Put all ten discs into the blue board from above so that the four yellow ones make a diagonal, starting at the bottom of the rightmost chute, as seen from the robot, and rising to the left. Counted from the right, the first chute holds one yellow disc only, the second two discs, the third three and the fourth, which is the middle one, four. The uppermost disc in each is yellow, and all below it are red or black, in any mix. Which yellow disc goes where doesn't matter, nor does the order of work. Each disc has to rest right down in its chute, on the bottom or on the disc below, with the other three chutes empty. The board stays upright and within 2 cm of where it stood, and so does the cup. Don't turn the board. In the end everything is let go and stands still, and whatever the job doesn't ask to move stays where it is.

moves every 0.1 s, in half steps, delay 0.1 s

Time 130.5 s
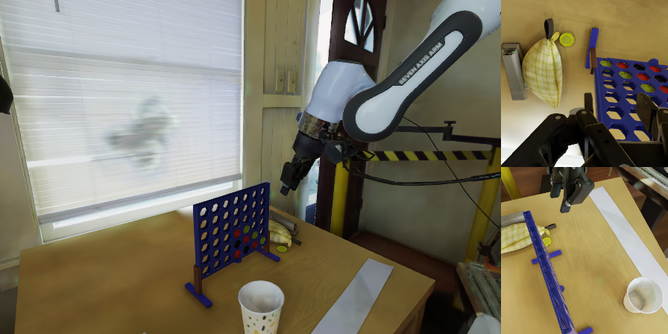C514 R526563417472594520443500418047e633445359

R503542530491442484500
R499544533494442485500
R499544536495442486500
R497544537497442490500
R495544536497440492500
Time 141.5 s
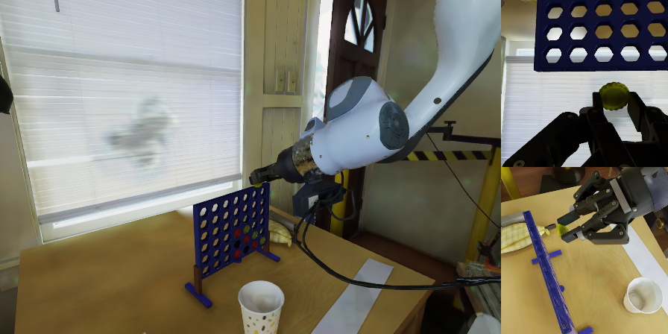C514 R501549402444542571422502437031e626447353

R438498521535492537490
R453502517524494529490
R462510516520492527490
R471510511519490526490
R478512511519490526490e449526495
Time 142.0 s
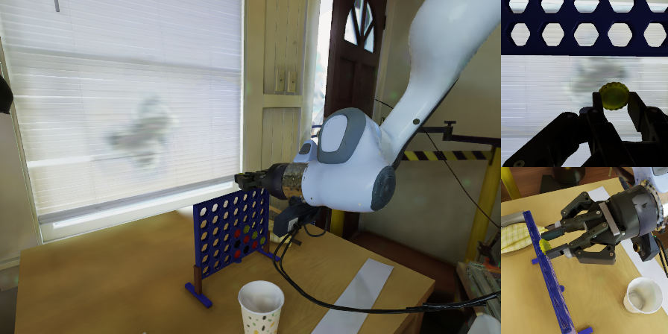C514 R492549405434516573426502433031e614451354

R484512509516492521490e458524497
R490514507512494516490
R495512506509494516490
R498510507509496516490
R500506507507496512490
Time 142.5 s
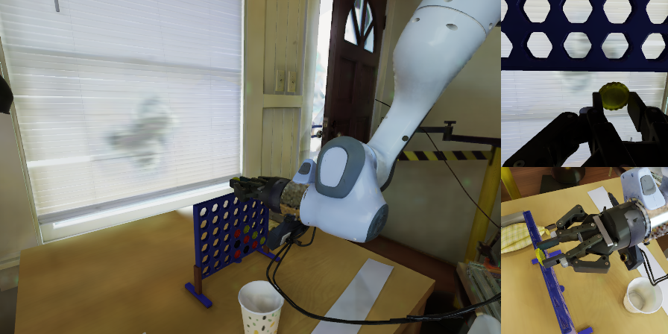C514 R489552406429502570430502429031e607455354

R502506506502498509490
R502504506499500506490e495504516
R502498506e499502516
R503494508
R504494509
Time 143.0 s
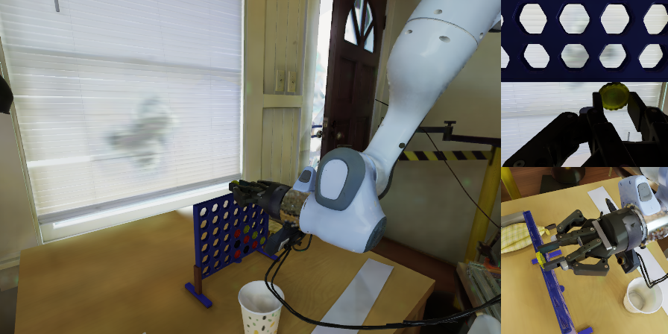C514 R488555406428499569431501428031e604457354

R503494508
R505494506
R504496505
R502498503
R504498502
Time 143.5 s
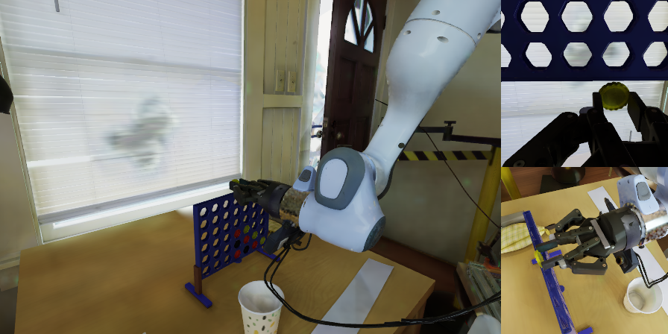C514 R489554407428498570430501428031e604457355

hold
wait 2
R502506499
R502512499
R500518500
R500518500
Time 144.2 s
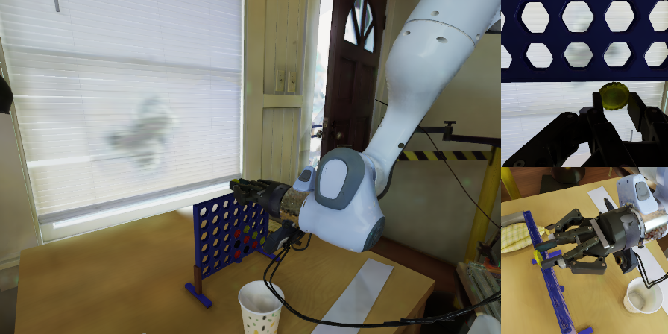C514 R489554407428498570430500428031e604457356

R500514500e491508514
R498508501e494506515
R498506501
R500504503
hold
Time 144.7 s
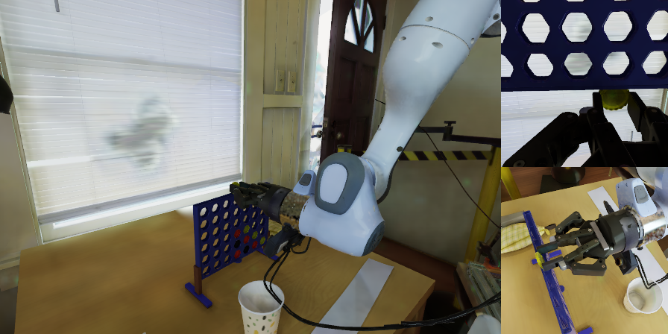C514 R489556407428498570430499428031e603458357

hold
hold
hold
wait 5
R498498501502500499540
R498498501500500500540
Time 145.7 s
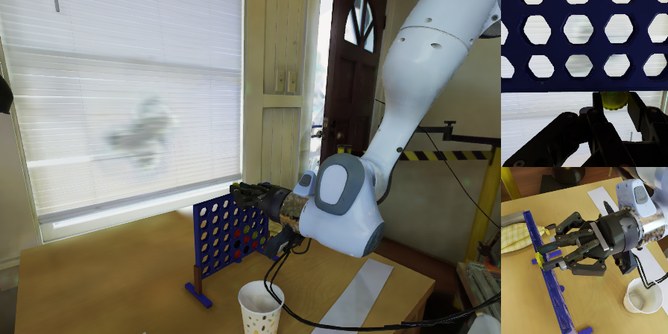C514 R489556407428498570430500428031e603458358

R498498501500500500540
R498498501500500500540
R500492500500500500539e509496516
R502484499500500500530e515492516
R511468492494500495521
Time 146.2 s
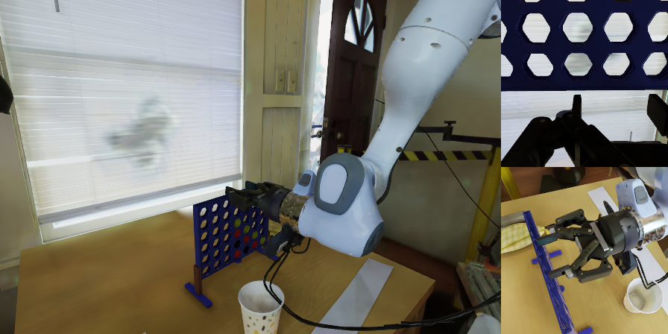C514 R488556407428498570430500428071e604458358

R521456484489500488512
R538452467478498477500
R557452453469500468500
R574458442463500463500
R585464437461500461500
